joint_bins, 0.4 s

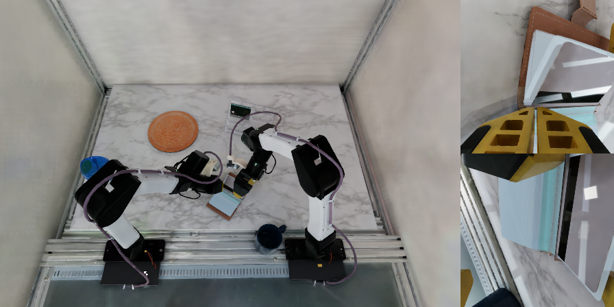R joints 33 113 75 -68 -38 -33, 197 -62 56, -50 40 -76, 67 -38 -64, 92. L joints -41 95 38 2 21 -31, 225 19 17, 15 -63 -77, -34 -76 55, 0. Camera -173 -10 954, 51 -1 -86, -1 -100 1

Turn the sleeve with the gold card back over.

128 128 129 127 128 128 255 128 128 128 128 128 128 0
